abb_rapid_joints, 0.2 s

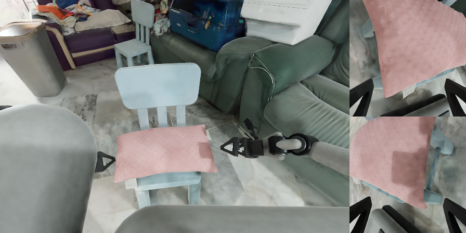R joints -15 60 -39 -103 77 28 -16, 471 -151 432, 39 69 -61, 32 -72 -61, 89. L joints -19 84 -58 -97 93 2 -28, 407 331 427, 58 -53 -62, -10 -80 59, 89. Torso joints 280. Base. Camera 61 58 1005, 72 1 -69, 2 -100 0
T_ROB_R: MoveAbsJ [-14.9,60.3,-39.1,-102.9,77.1,27.6,-15.7], vmax, fine, tool0;
T_ROB_R: g_MoveTo 89.2;
T_ROB_L: MoveAbsJ [-19.1,83.9,-57.9,-97.2,93.3,2.1,-28.0], vmax, fine, tool0;
T_ROB_L: g_MoveTo 88.9;
Set_torso [280.0];
Set_base [0.0,0.0,0.0];

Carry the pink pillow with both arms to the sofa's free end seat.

T_ROB_R: MoveAbsJ [-12.9,58.4,-38.2,-101.0,80.0,25.8,-14.5], vmax, fine, tool0;
T_ROB_L: MoveAbsJ [-16.7,82.4,-57.2,-94.8,97.6,0.9,-29.7], vmax, fine, tool0;
Set_base [0.0,-0.2,0.0];
